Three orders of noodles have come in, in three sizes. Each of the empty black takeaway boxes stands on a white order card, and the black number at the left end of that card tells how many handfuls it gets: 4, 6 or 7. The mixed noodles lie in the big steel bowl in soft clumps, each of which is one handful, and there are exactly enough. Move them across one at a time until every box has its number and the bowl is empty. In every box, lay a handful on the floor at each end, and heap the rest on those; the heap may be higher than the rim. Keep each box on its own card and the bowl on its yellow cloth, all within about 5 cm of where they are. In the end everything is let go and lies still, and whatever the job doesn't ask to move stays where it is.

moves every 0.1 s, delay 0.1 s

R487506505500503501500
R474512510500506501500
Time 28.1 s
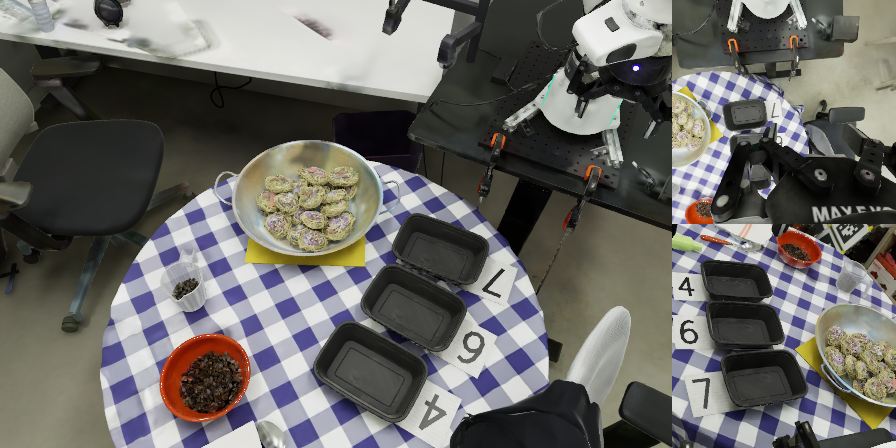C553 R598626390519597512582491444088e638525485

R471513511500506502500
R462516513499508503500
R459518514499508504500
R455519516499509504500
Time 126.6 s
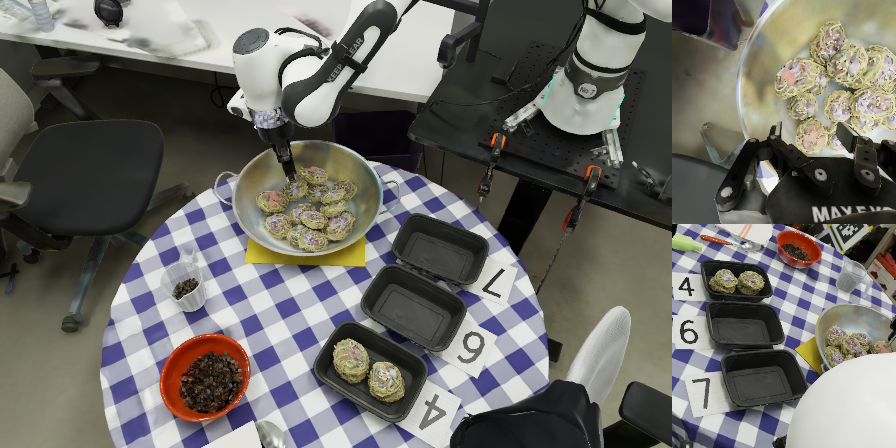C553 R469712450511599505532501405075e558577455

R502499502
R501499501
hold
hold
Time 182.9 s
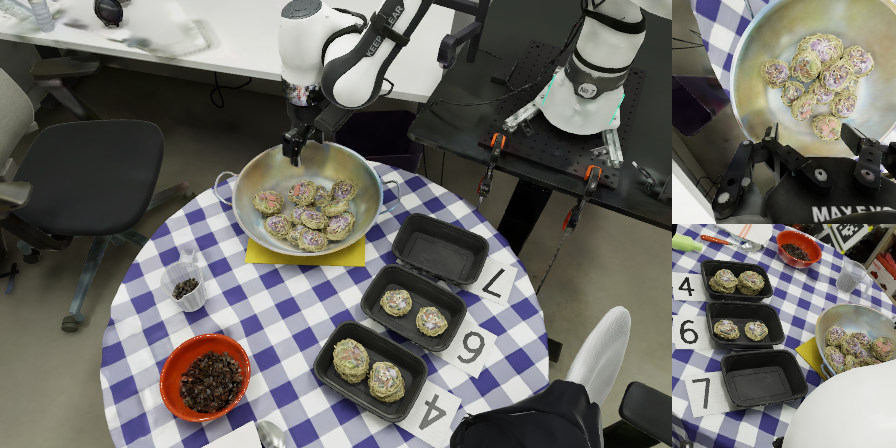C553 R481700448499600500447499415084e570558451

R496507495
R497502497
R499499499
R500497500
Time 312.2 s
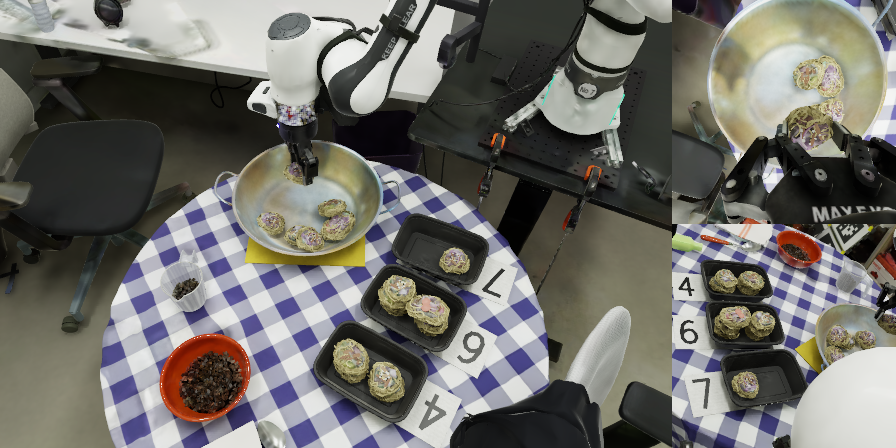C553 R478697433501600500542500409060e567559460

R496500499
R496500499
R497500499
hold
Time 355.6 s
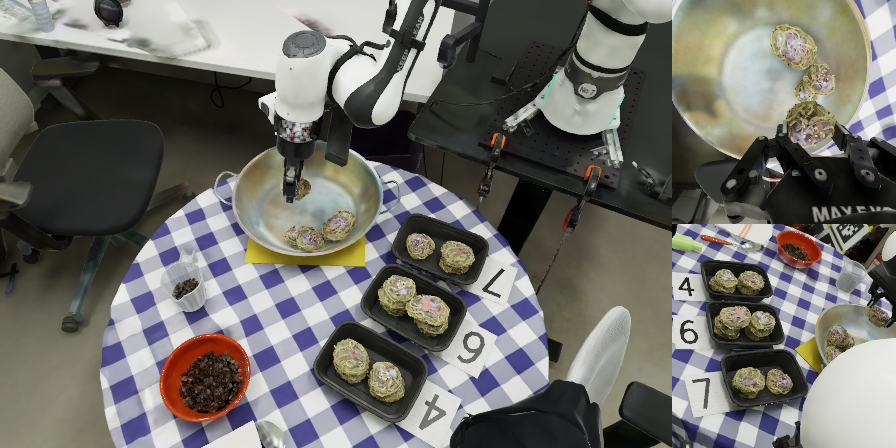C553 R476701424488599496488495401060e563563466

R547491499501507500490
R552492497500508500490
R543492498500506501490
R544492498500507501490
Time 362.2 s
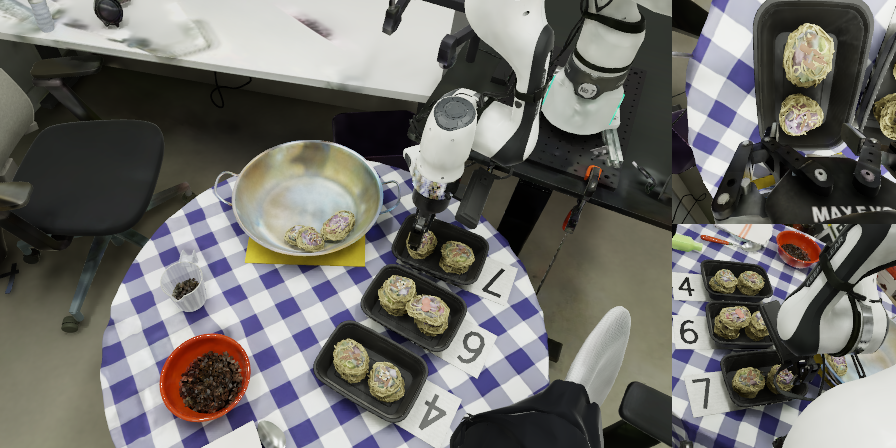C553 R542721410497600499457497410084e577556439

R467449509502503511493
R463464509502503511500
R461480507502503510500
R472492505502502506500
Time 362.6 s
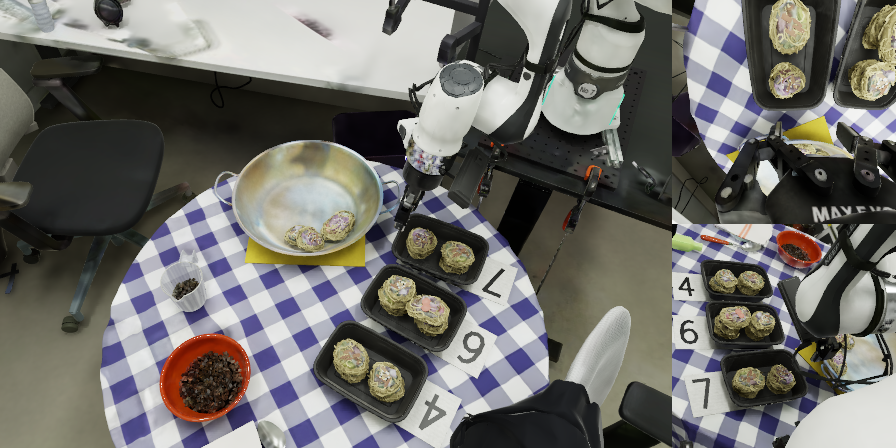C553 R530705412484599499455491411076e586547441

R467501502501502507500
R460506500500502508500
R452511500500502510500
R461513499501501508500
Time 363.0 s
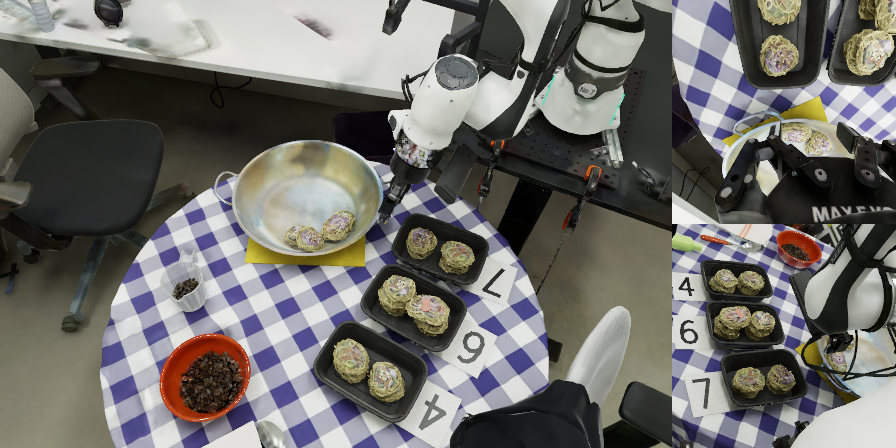C553 R520703413476597499454488412076e587548439

R459516499501501508500
R456517498501502509500
R451517498501502510500
R458516499501502509500
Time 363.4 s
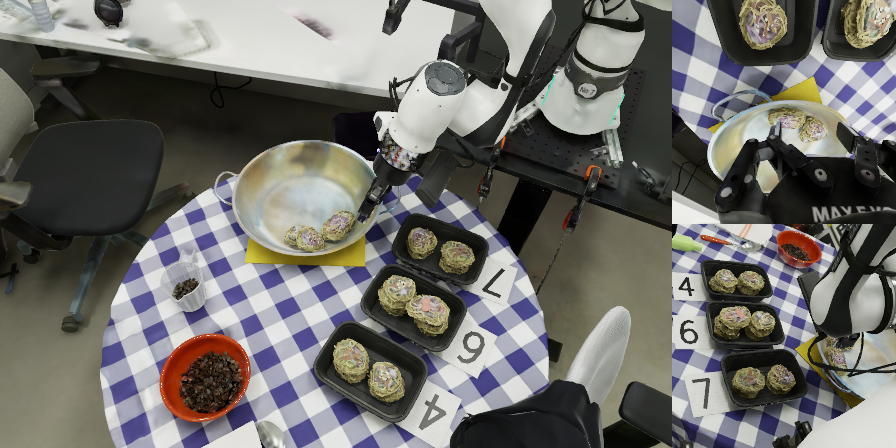C553 R509704414468595500454484413076e585553433

R462516498501502508500
R466515498500502507500
R468513498500502507500
R471512499500502506500
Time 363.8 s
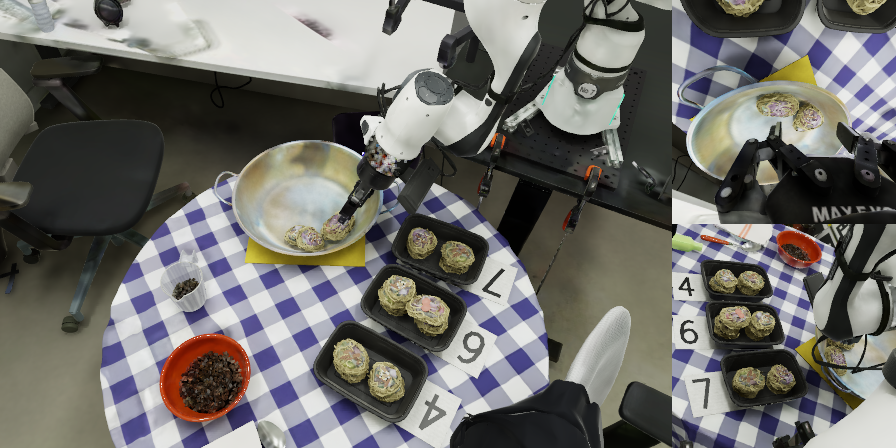C553 R501706414462592500454481413076e583559428

R475511499500502505500
R479511498500501504500
R481510498500501504500
R483510499501501504500
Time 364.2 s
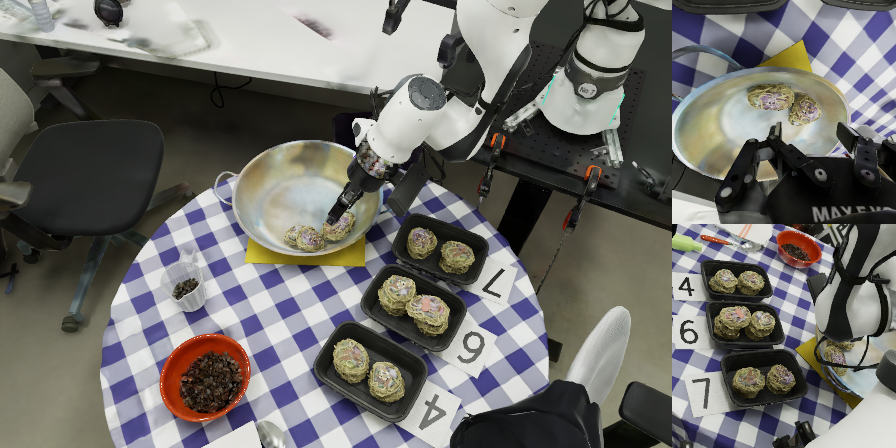C553 R496707414458591500454479414076e582562426

R483509499501501503500
R484509499501501503500
R486509499500501503500
R489508499
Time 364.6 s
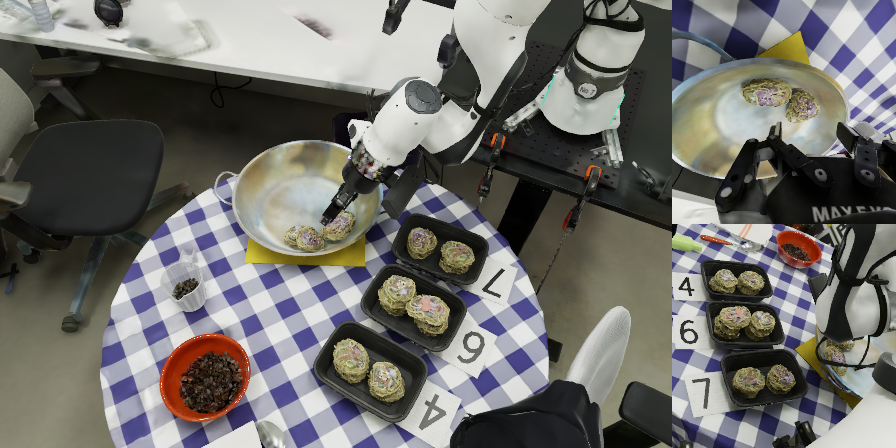C553 R493707414456590501454479414076e582564425

R492508499
R494508499
R494507499
R494507499
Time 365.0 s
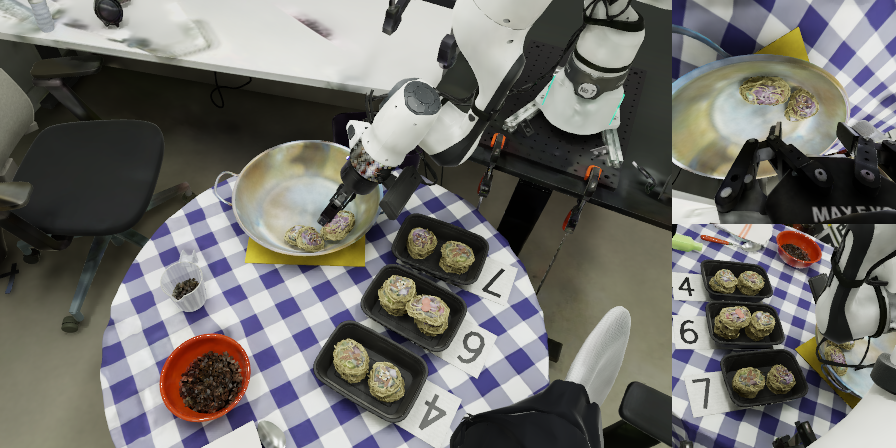C553 R492708414456590500454478414076e581565424

R495507499
R496505500
R498503500
hold
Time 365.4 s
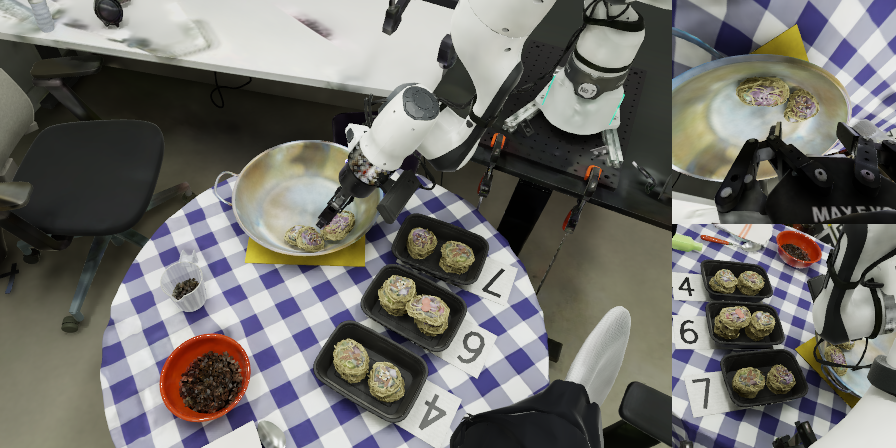C553 R491710413455589501454477414076e581567423

hold
R500498501
R501498501
R501498500
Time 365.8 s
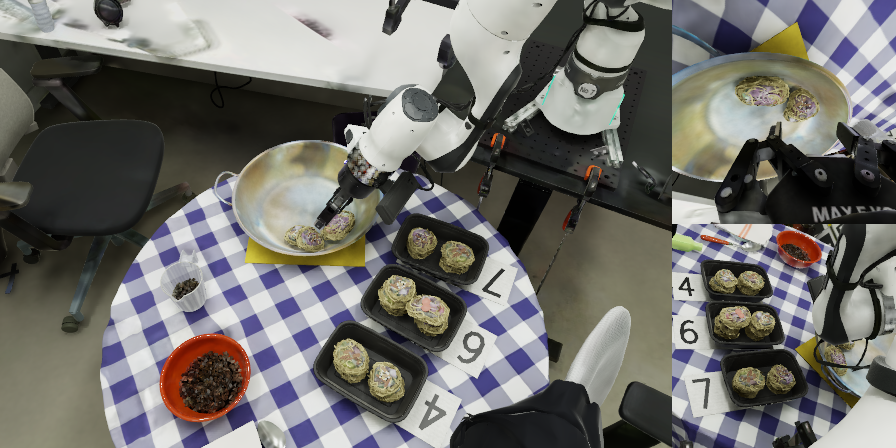C553 R490710414454589501454477414076e581568423

R501498500
R501498500
R501498500
R501498500
R501498500
R501498500
R502499500
R502499500
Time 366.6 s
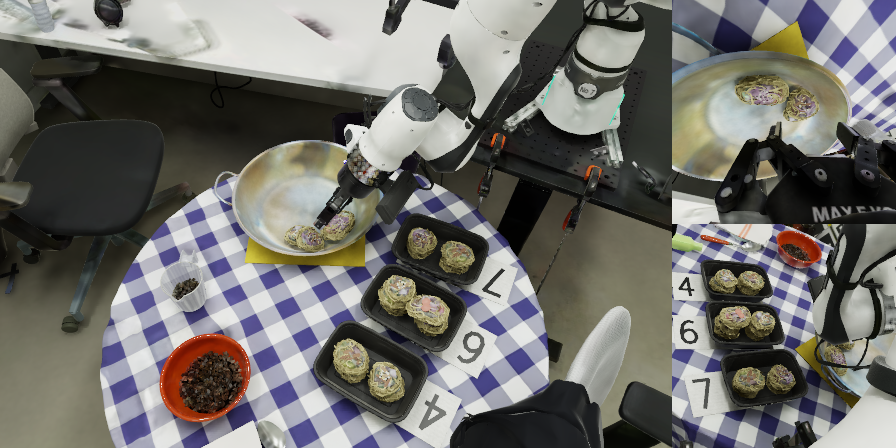C553 R490710413454589501454477414076e581568423

R502500501
R502500501
R502500501
R502500501
R496514502
R489528502
R488529501
R482537500
R477541499
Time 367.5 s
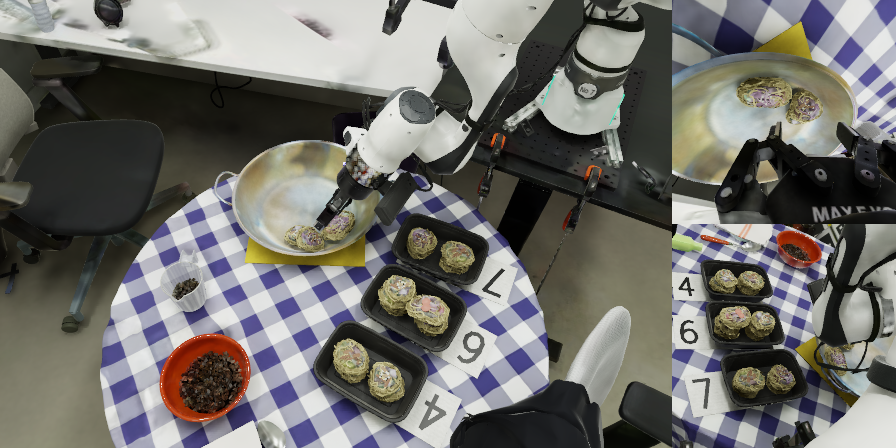C553 R490714415455590501454478414076e578571423

R476542497
R475542497
R478537496
R480533496
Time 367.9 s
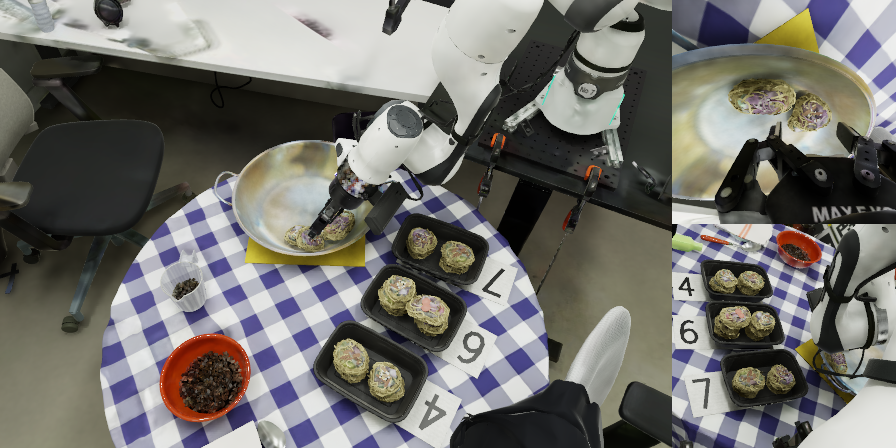C553 R485722415456590502453479414076e574578423

R483528495
R485524495
R487520496
R489517496
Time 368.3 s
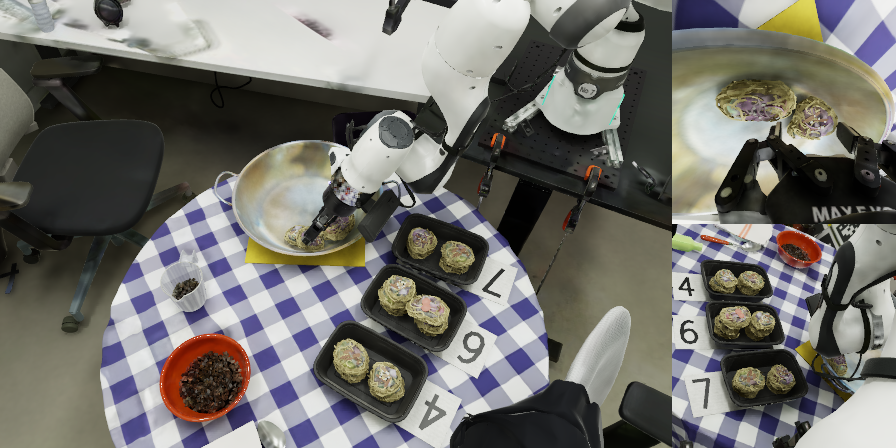C553 R483727415455589502454478414076e572583423

R492514497
R493512497
R494511497
R495511497
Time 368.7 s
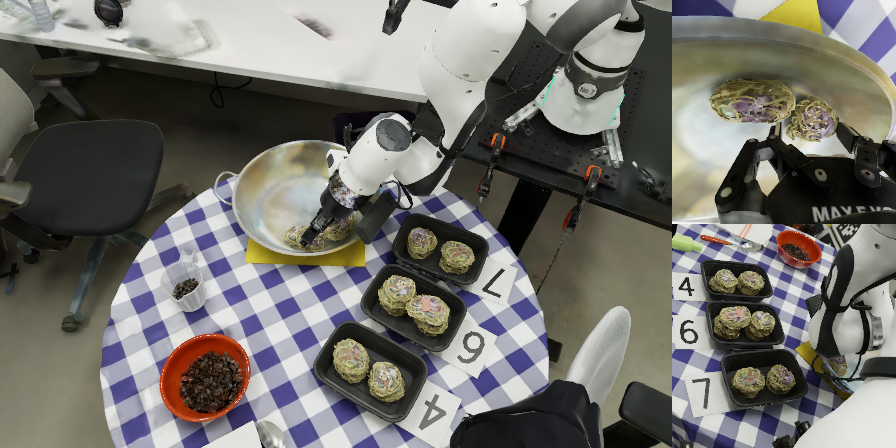C553 R482728415455589502454478414076e571585424

R495511497
R496510498
R496508499
R499506499
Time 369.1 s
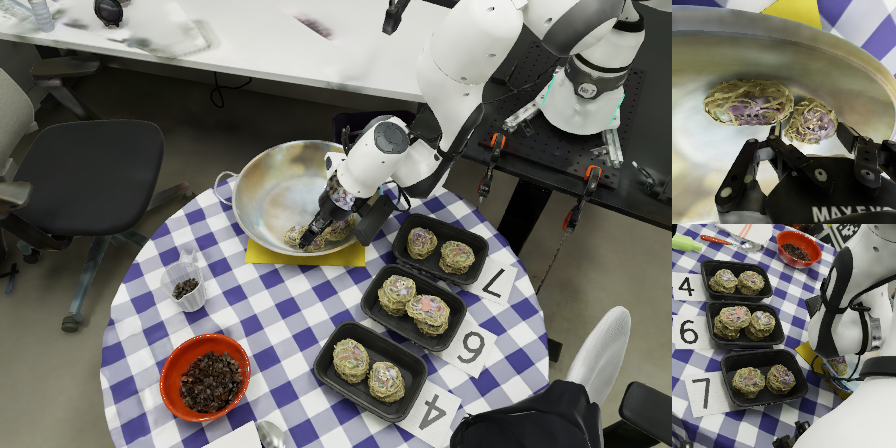C553 R481729414455589501454478414076e571587424

R501504499
R503502499
R503501499500501499460
R503500499500501499460
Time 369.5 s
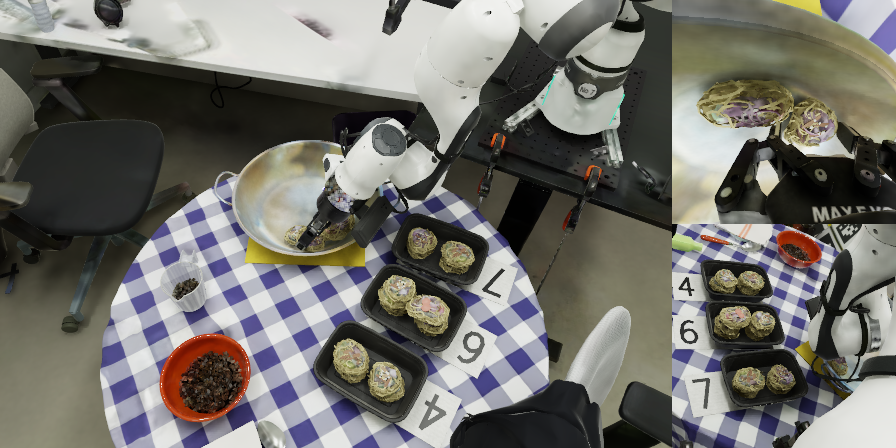C553 R480730414454589501454478414075e570588424

R503500499500501499460
R502500500500500499460
R502500500500500499460
R502500500500500499460
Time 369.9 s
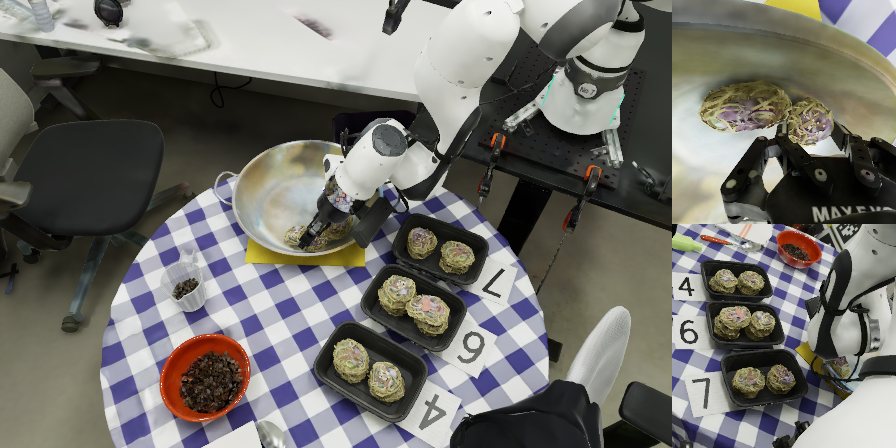C553 R480731414455589501454477414060e570588424

R502500500500500499460
R502500500500500499460
R502500500
R502500500
R502500500
R502500500
R504496500
R506492500
R513478500500500498490
R519464499500500496490
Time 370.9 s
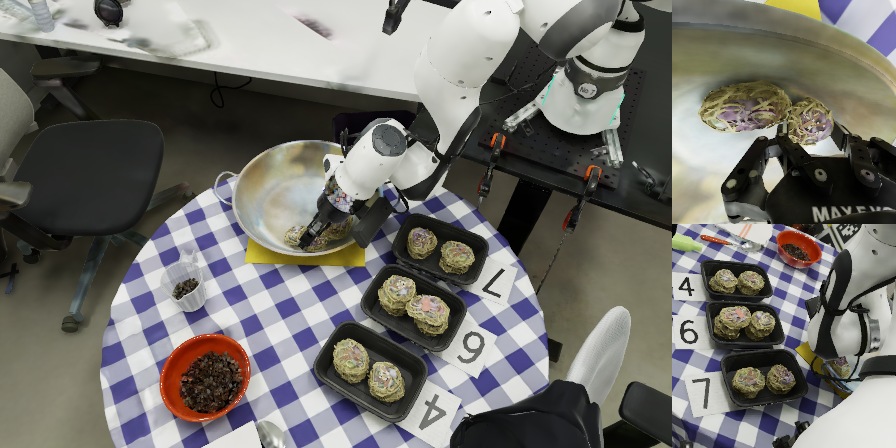C553 R480730414455589501454477414059e570587424

R522449499500500489490
R522437501500500482490
R516427505501500476490
R509420509500499475490
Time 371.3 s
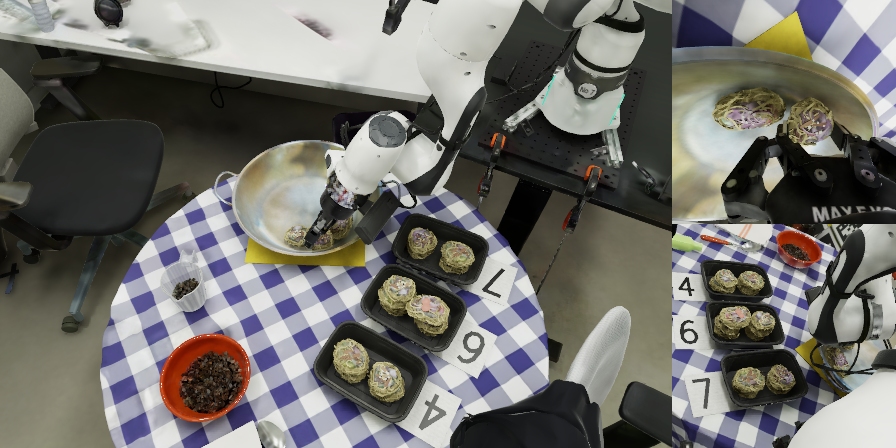C553 R485724411464593501451482415059e569578431

R506419513500498475490
R506426513501497475490
R509451510501498482490
R510474505502498489490
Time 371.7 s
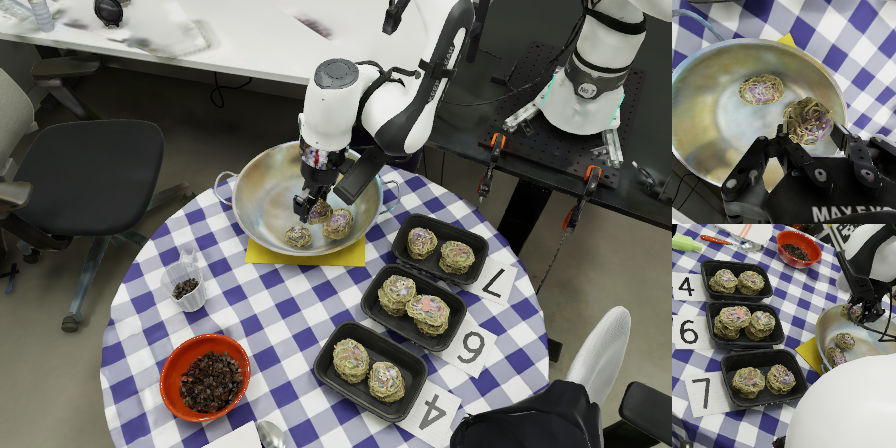C553 R484700413490600498448494415059e568561453

R511492503502499494490
R511501503503499496490
R509500505502500497490
R506499507503500498490
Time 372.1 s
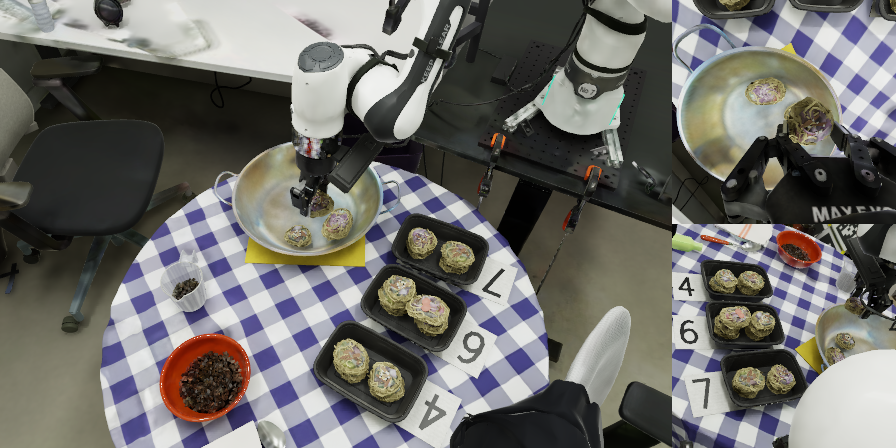C553 R485698413494600498449495414059e568558456

R504498506
R503497505
R501497504
R500496503
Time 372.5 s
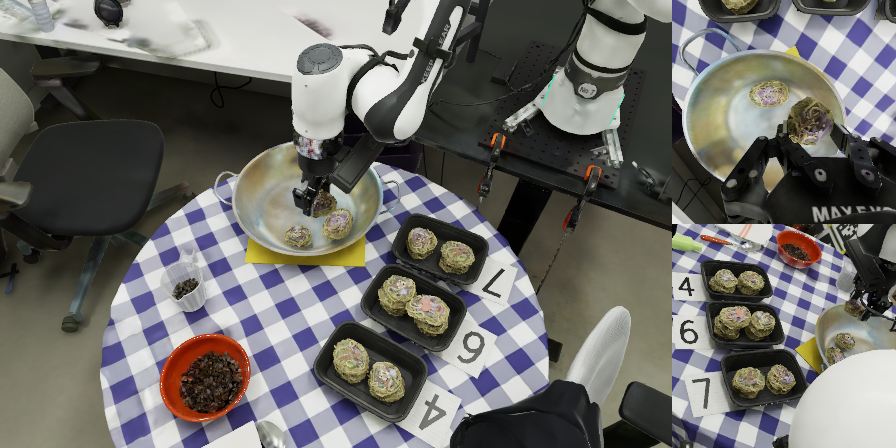C553 R487699413496600499449497414059e568558456

R500496502
R500496501
R501497501
hold
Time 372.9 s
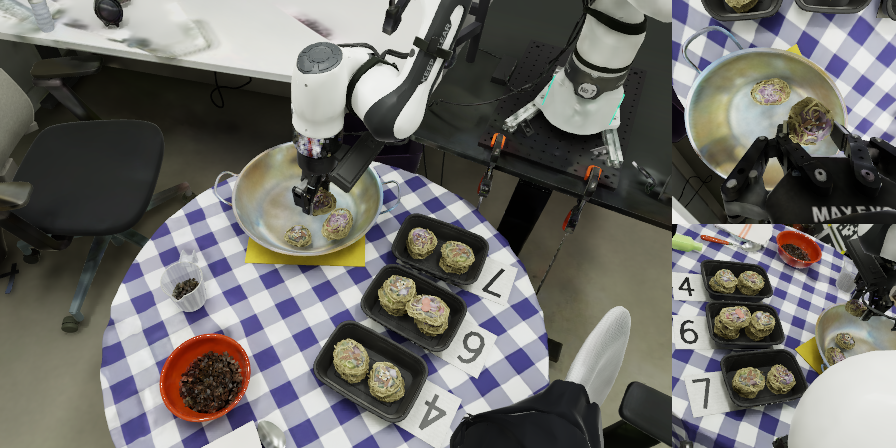C553 R486698414495600500449498414059e569558455

R502500501
R502501501
R502501501
hold
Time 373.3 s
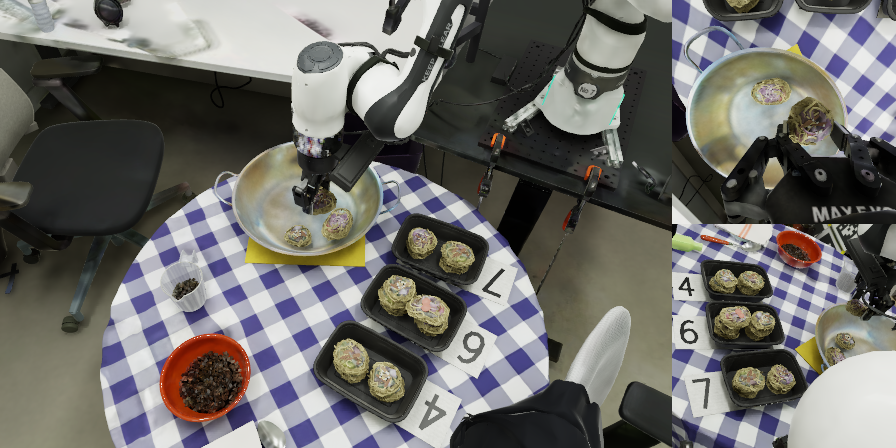C553 R487698414495600501449498414059e569558455

hold
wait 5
R514502497499500500490
R529502494
R534502493498499500490
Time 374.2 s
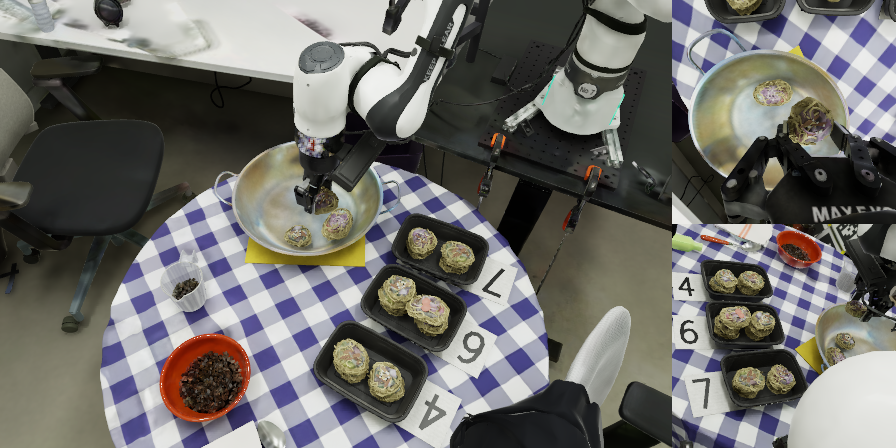C553 R489698414496600501449499414059e570556455

R541501491497498501490
R544500490497498501490
R548499490497498501490
R539498492497498501490
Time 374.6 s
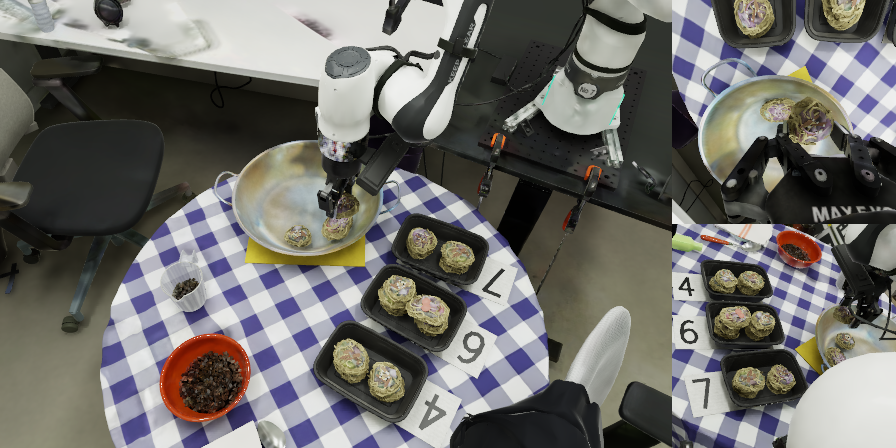C553 R501700412497600499450498413059e573553454

R540498492497498502490
R541498491497498502490
R545499491497498502490
R537498492498498501490
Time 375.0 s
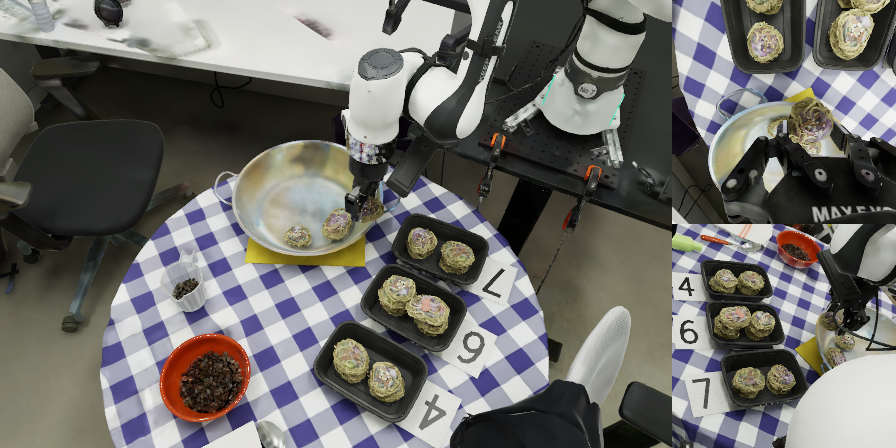C553 R512700411497600498451496413059e577549454

R538498491498498502490
R539497491497498502490
R543498491497498502490
R535498493498498502490
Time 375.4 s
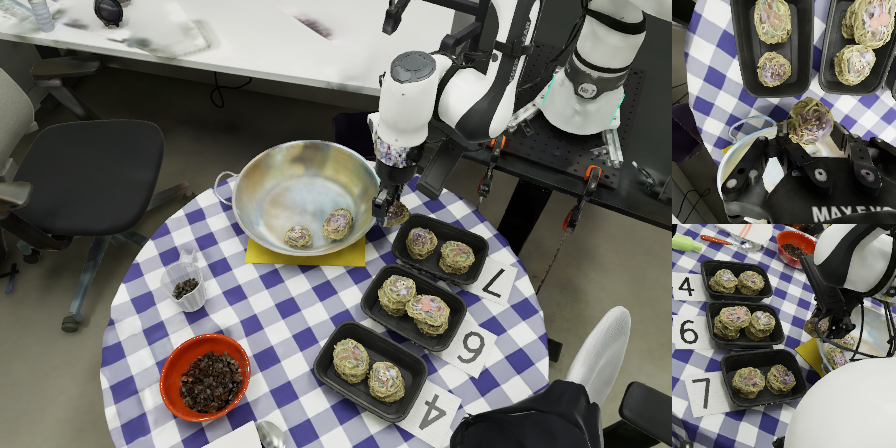C553 R524701408497600496452495412059e581546452

R536499492498498502490
R537499492498498502490
R542500491497497502490
R533500493498497502490
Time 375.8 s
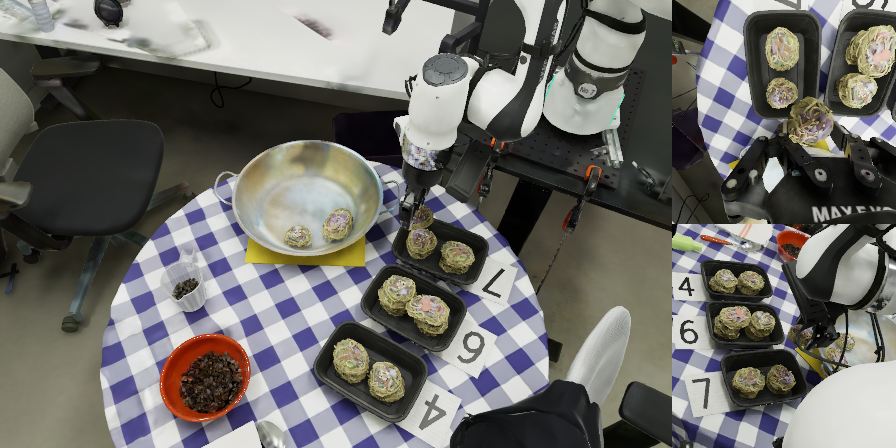C553 R537702406497600495453494412059e585543451

R534503493498497502490
R534506493498498502490
R538510491497498502490
R531509492497498502490
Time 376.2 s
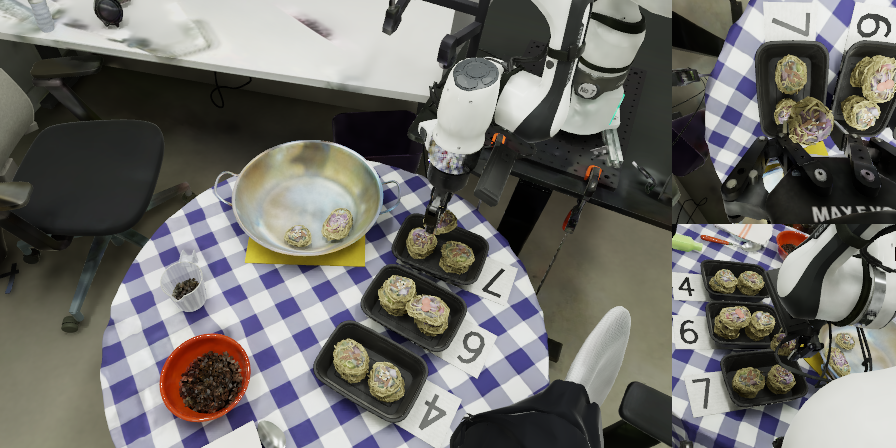C553 R549703405498600493455493411059e588542448

R526518492497498502490
R521526492498498502490
R518533492498498502490
R513531492
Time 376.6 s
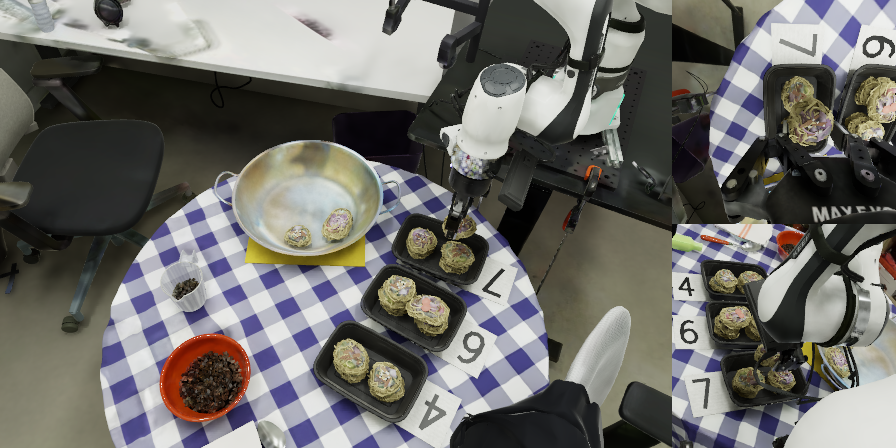C553 R558707404497600492456491411059e590544442

R505531493
R498529494
R492528494
R490525493
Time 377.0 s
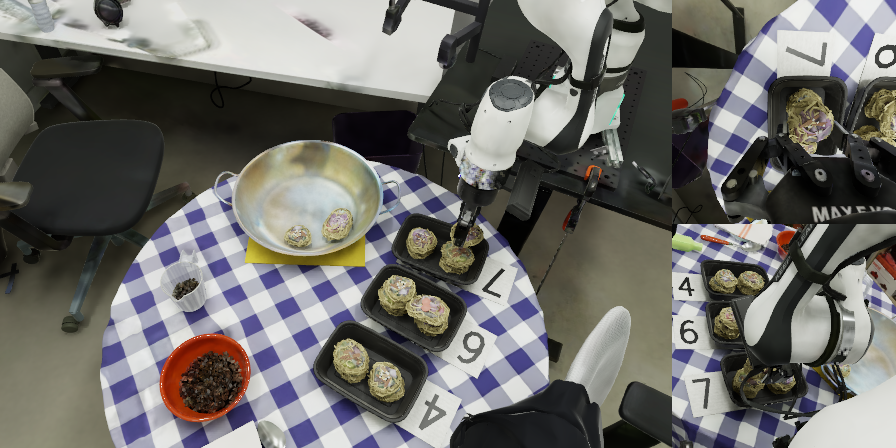C553 R562714404497600492457491410059e587549436

R491523492
R492521492
R492519492
R492517492
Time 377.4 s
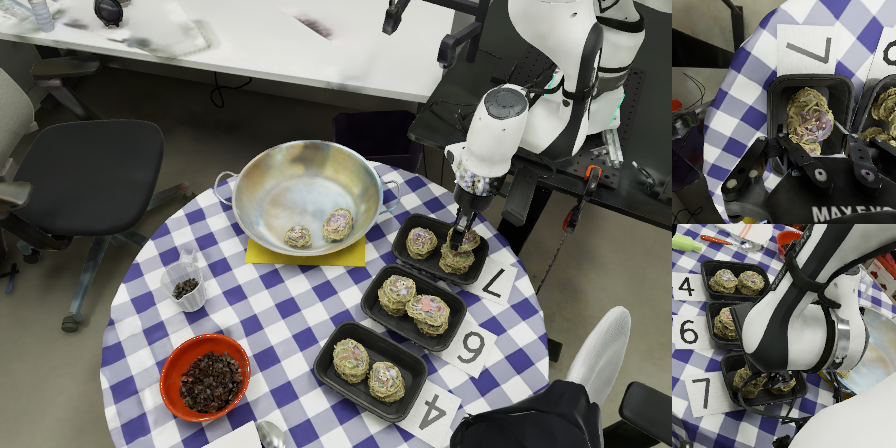C553 R562718404497600492456491410059e585553433

R492514492
R493512492
R493512492
R494512492
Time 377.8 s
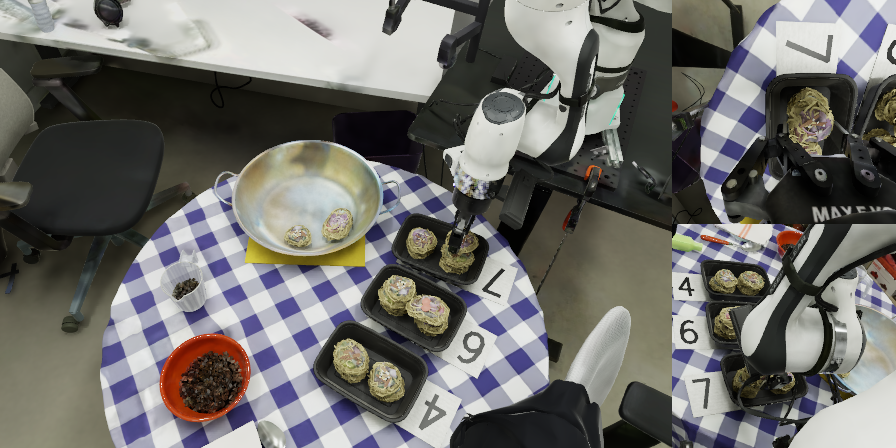C553 R561720404497600492456491411059e584555432

R494513493
R494514493
R494513493
R494511493
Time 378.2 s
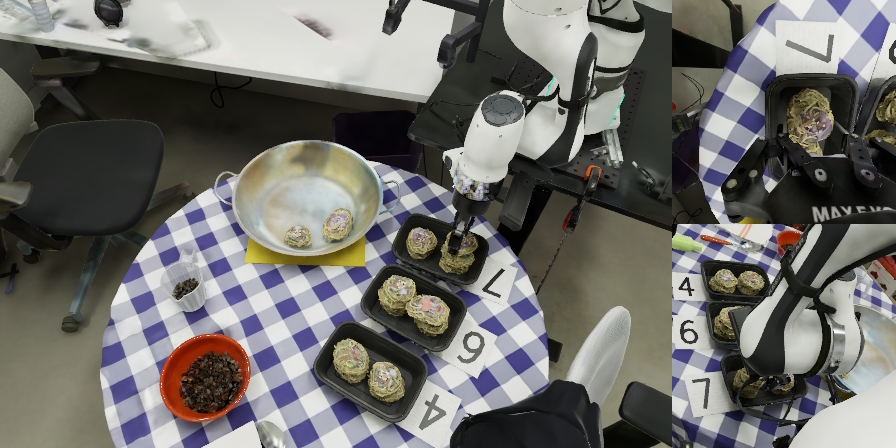C553 R561721404497600492456491411059e583556432

R494510493498499501525
R494508493498499501525
R495508494499499501525
R497506496499499501519
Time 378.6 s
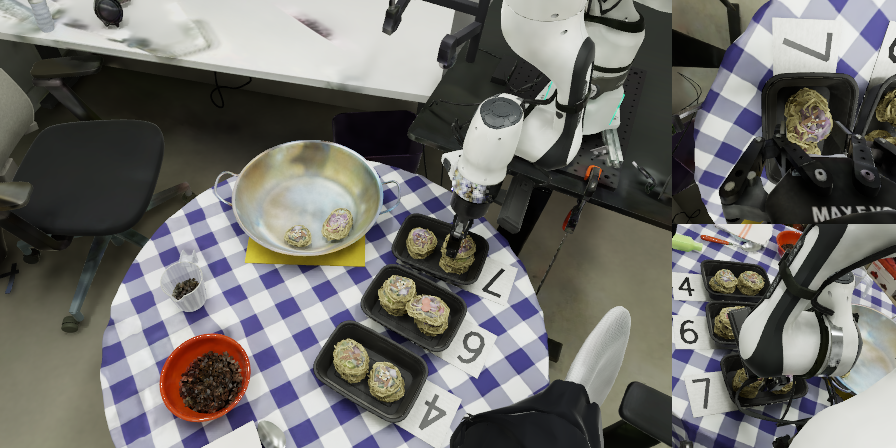C553 R560723403496599491456490411074e582557431

R499504498500499500510
hold
hold
hold
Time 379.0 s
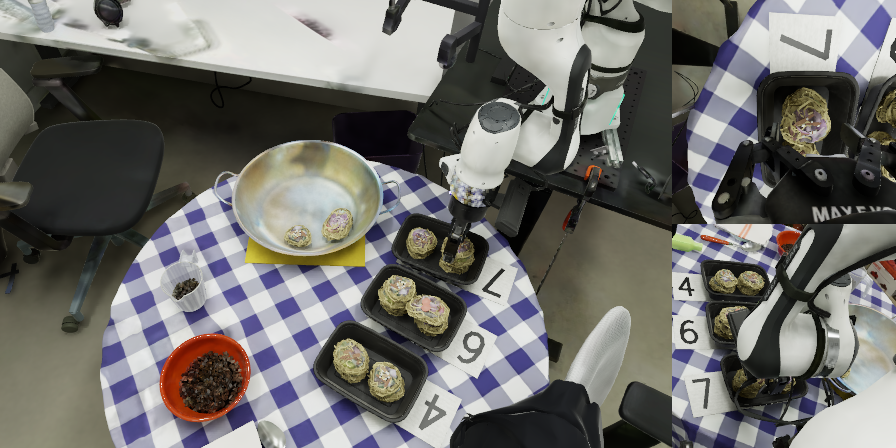C553 R560724402496599490457489410084e582559430

R501498500
R501498500
R501498500
R501498500
R501498500
R501498500
R501498500
R500498501
R500498501
R500498501
R500498502
R501499502
R501499502
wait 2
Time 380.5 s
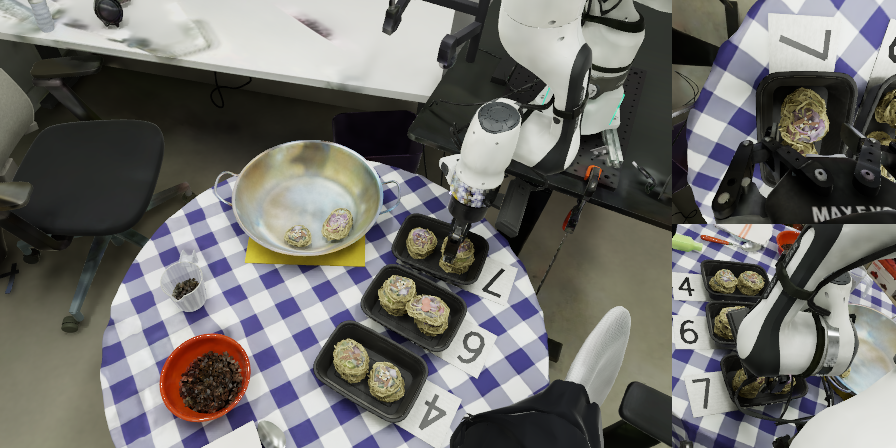C553 R560724402496599491457490410084e582559430

hold
R501496501
R501492502
R501485502
R501480502
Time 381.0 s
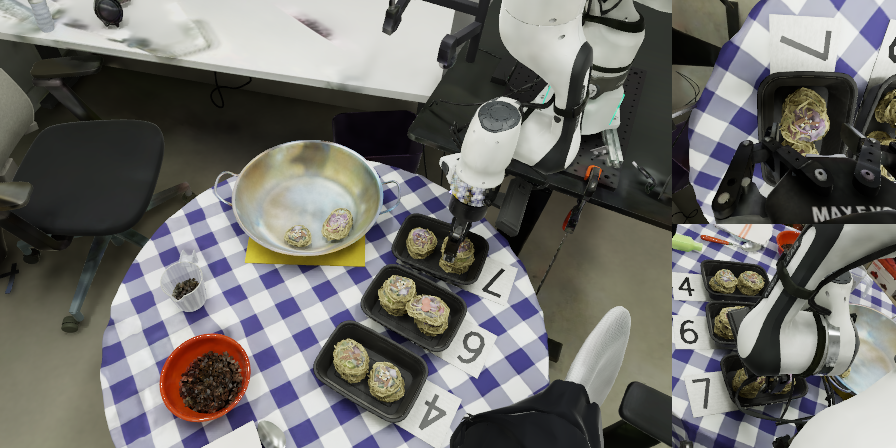C553 R560723402496599491457490410084e583557431

R500466503500501500500
R498455504500503500500
R483451507500511499500
R469451510500518499500
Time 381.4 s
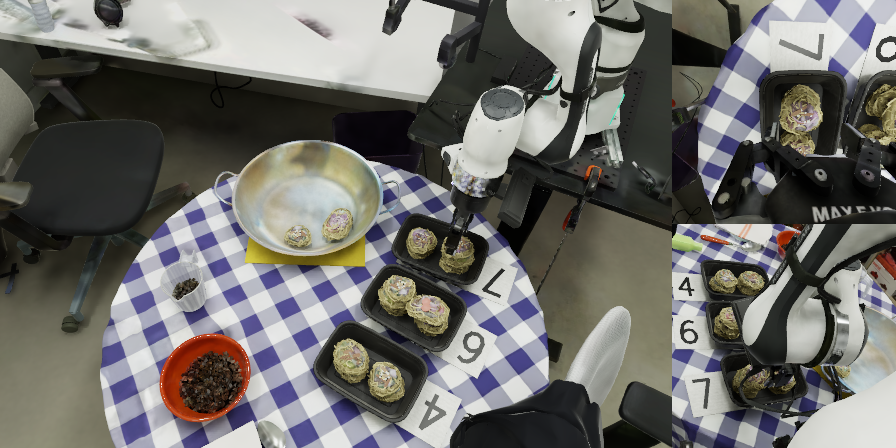C553 R559715403496600491455490411084e585551436

R458464512500522499500
R453478512500524499500
R458490507500521499500
R458501502500521498500
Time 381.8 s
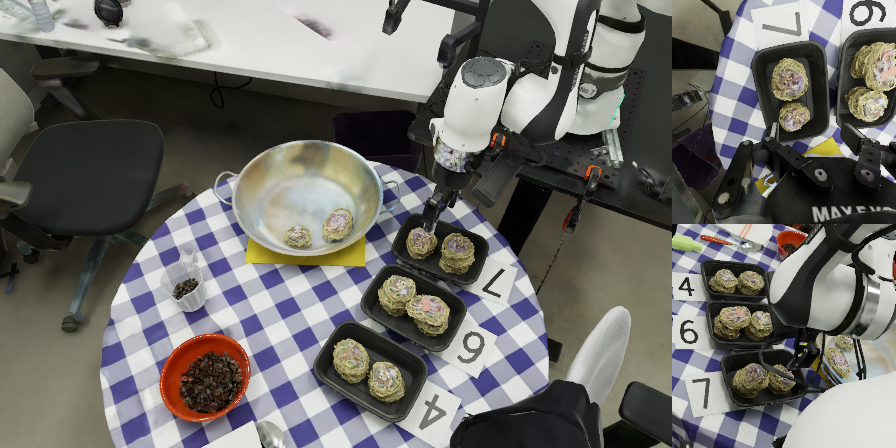C553 R546703408495600493437491423084e589543446

R456507500500521498500
R457510498500520498500
R454514499500520498500
R451517500501521498500
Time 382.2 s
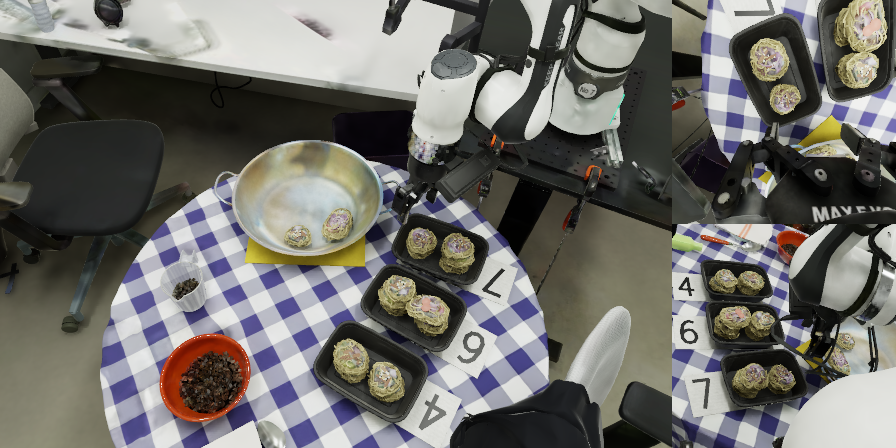C553 R536702410496600494425493435084e587543448

R453517500501520498500
R450518501501520499500
R448519502501521499500
R451519502501520499500
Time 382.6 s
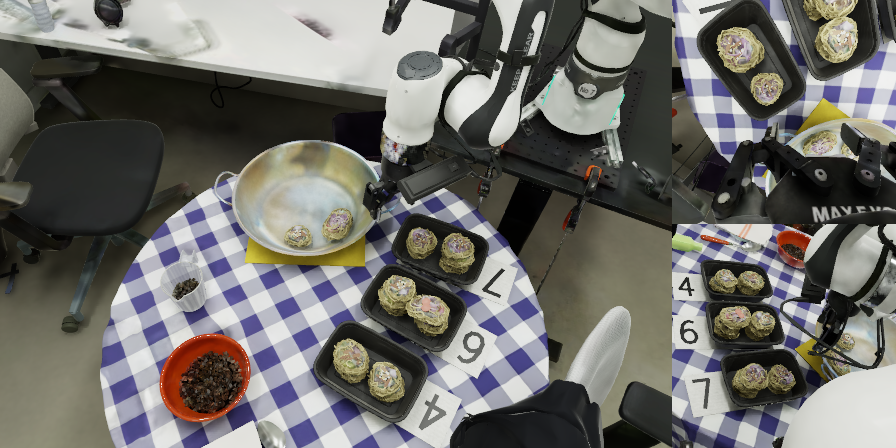C553 R523703412497600495412495452084e582547448

R449519503501520499500
R447519503502521499500
R450519503502520499500
R447519503502520499500
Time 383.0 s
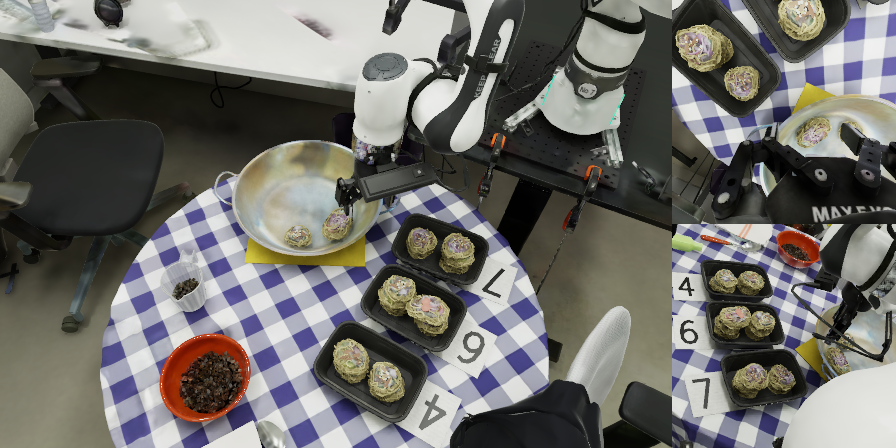C553 R510705414498600496405497470084e577552447

R448520503502520499500
R450519502502519499500
R461518501502514500500
R466518500502512500500
